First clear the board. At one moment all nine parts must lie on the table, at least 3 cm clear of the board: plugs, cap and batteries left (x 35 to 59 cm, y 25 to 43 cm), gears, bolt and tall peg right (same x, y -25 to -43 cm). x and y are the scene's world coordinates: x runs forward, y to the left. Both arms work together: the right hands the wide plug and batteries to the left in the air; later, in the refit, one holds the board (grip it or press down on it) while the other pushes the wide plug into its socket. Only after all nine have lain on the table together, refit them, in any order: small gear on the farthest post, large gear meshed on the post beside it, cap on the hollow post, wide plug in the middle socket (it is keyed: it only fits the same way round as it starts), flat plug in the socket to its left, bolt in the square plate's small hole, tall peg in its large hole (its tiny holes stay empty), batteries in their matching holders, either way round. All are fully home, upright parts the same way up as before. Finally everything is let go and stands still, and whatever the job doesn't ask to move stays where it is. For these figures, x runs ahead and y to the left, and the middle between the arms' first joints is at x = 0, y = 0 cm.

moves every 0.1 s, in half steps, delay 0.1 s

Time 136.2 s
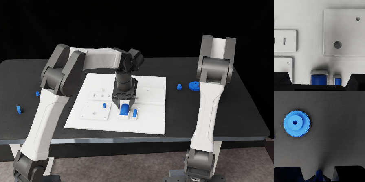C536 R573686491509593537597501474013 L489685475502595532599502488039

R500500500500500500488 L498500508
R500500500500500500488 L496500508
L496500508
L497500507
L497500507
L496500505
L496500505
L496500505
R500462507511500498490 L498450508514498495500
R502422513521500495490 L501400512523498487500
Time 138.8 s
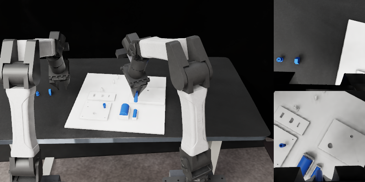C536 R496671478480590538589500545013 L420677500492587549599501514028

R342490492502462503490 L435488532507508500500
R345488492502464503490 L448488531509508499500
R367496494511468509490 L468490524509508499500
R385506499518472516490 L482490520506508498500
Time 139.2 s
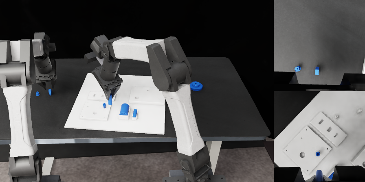C536 R471671474473590533578500563013 L407680504490586549599502517028

R424522499521480520490 L497484514505510497500
R459542494517486518490 L506478513505510497500
R493552483505490504490 L510472510506508498500
R500526486500492500490 L508470509506508498500
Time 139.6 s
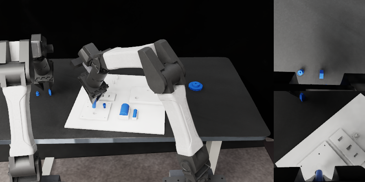C536 R459678474462584539572500570013 L404682505491586549599502516028

R490498500502494503490 L508472509506506498500
R487496502502494503490 L508472509506506498500
R488496501502494503490 L507474507506506498500
R488496501502494503490 L507480503503504498500
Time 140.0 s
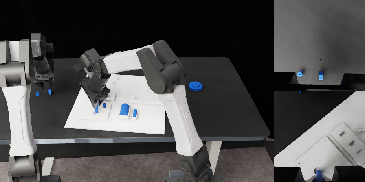C536 R460681473463585538571500570013 L405681506492586551599501514028

R488496501502494503490 L504482499
R488496501502494503490 L503484501
R488496501502494503490 L501486502
R489498498 L500486500
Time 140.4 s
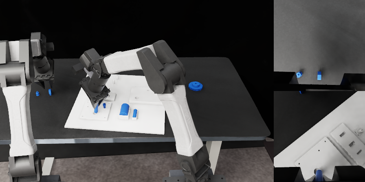C536 R460680473462584539571500571013 L405680506493586551599500513028

R492498498 L500486500
R494500499 L500488500
L501488502
L501488502
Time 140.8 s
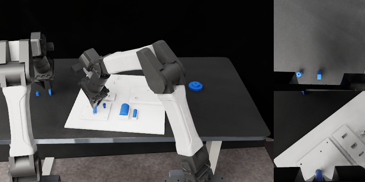C536 R459680473461584538569500572013 L405680506493586551599500513028

L500494500
hold
hold
hold
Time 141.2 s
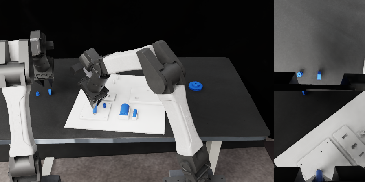C536 R458680473460584538569500572013 L405678506493585552599500513028

hold
L503516508
L504530517503500501500
R499504503 L502542521
R499508503 L500558517
R501512502497502499490 L501572504490498500500
R503516501 L500582500487498499500
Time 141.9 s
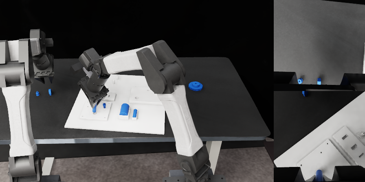C536 R458680473460583539569500572013 L405677510492581558599500513028

R504518499 L501584497484498499500
R504520499495502496490 L502580496486500497500
R503516498 L503568493487500499500
R504514499 L501560494489500498500
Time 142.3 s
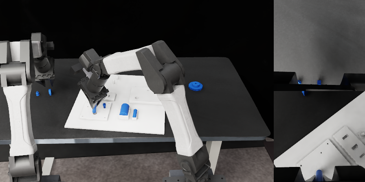C536 R458681473460583538569500572013 L405681511493582556599500513028

R504510499 L503556493489498498500
R504506499 L503556493489498498500
R504506499 L501556494490498500500
R503506501 L501556494489498498500
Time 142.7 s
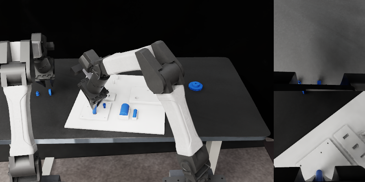C536 R458682473460584538569500572013 L405682511493583556599500513028

R502506499 L502548492489500498500
R502506499 L503532493492500498500
R502506499 L502510496
R502506499
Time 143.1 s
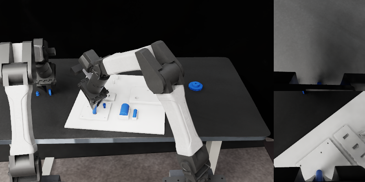C536 R458682473461584538569500572013 L405689510493585552599500513028

R502504499
R501504497
R501504497
R502504499
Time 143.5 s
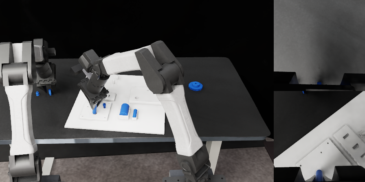C536 R458682473461584537569500572013 L405689510493585552599500513028

R502504499
R502504499
R501504497
R502504499
R502504499
R502504499
R502504499
R502504499
R502504499
R499504498
R502504499
R504504499
R506504498
R507504495
R507506495
R507506493
R509506492
R510508490
R510508490
R510508490
R510508493495500496490
R510510493493500493490
R507510495492500491490
R502508499492500491490
R499496503493500493490
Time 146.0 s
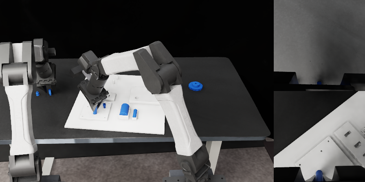C536 R458684473464587534569501572013 L405689510493585552599500513028

R499496503493500493490
R499498503493500493490
R499498503493500493490
R498498504494500495490
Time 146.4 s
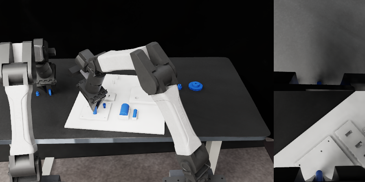C536 R458684473468590530570501572013 L405689510493585552599500513028

R498500504494500495490
R496500505495500493490
R496502505497500495490
R496500505
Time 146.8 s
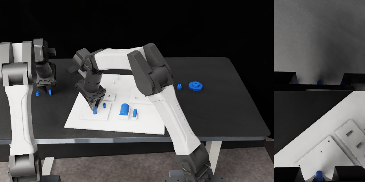C536 R458684473472592526570501572013 L405689510493585552599500513028

hold
hold
hold
hold
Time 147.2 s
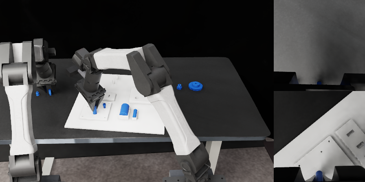C536 R458684473473593526570501572013 L405689510493585552599500513028

R499502503500500500514
R499502503500500500510
R499502503500500500509
R498488504
R495476506503500505500
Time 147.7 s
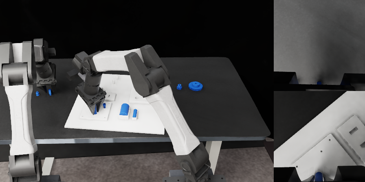C536 R459687473476594523570500572020 L405689510493585552599500513028

R495476506503500505500
R495476506505500507500
R493420507515500514500
R491366508523500523500
R502342503525494526500
R515344494522490526500
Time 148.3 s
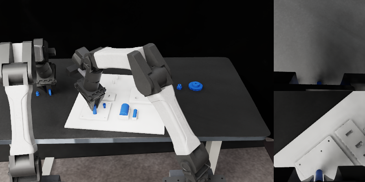C536 R458679474470591528570501572021 L405689510493585552599500513028

R547406504516480520500
R577472520512470514500
R601524559512474511500
R611542584516478509500
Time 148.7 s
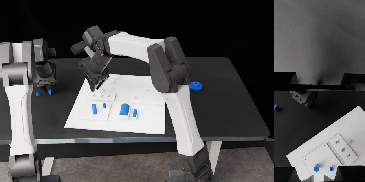C536 R463661476454582535564503577021 L405689510493585552599500513028

R621534585519470514500
R630518576522460519500
R631506568524452520500
R626500567527448522500
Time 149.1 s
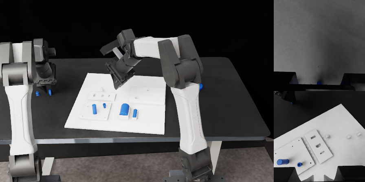C536 R484669493445576535557503582021 L405689510493585552599500513028

R596516555527450522479
R574546544524454517479
R539578525513462513492
R520596511506472508500
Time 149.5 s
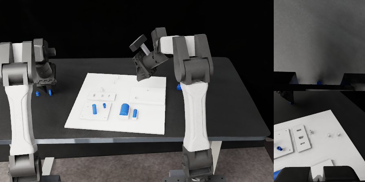C536 R503670503431565533542498591000 L405689510493585552599500513028

R506584501501482504500
R503574491496488501500
R506562491494494499500
R509556492493496497500
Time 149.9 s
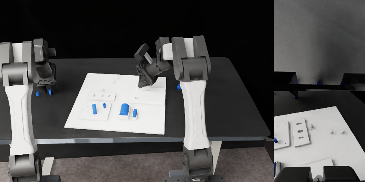C536 R503680505426562527534498594000 L405689510493585552599500513028

R511552488493498497500
R511552488493498497500
R512544489493500497500
R512540489493500497500
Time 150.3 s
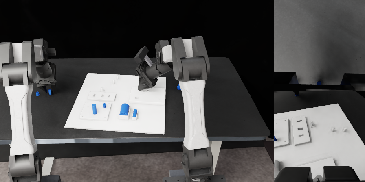C536 R503683505426562526533500594000 L405689510493585552599500513028

R512536489
R513534491
R513534491
R512534492
R512530492
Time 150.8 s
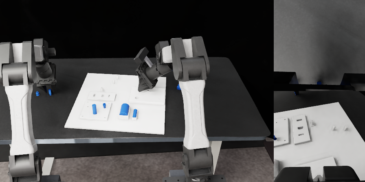C536 R503684504426563525533501594000 L405689510493585552599500513028

R508520494
R507516495
R507516495
R507516495
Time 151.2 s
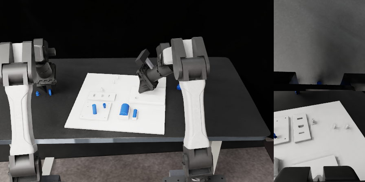C536 R503685504425562524532501595000 L405689510493585552599500513028

R507516495
R501514497 L500500500500500500473
R496514498 L497500499500498500473
R497514499 L497500499500500500487
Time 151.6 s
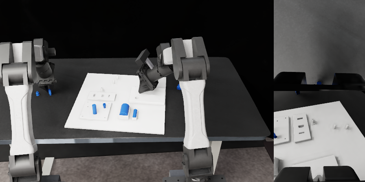C536 R503685504425562524532501595000 L405689510493585552599500513010

R497514499 L499500498500500500494
R497514499 L499500498500500500494
R497514499 L497500499500498500494
R497514499 L498466504508500502494
R497514499 L498432508517500503494
R497514499 L508416509518500502494
R497514499 L519410506520500501494
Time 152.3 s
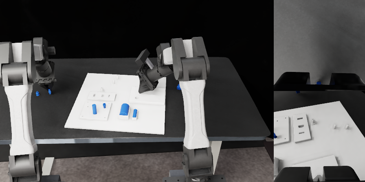C536 R503685504425562524532501595000 L405685511493584554599500513007

R497514499 L559442494510506500494
R497514499 L595474483502510499494
R497514499 L620502474494514499494
R497514499 L624518466490516500494
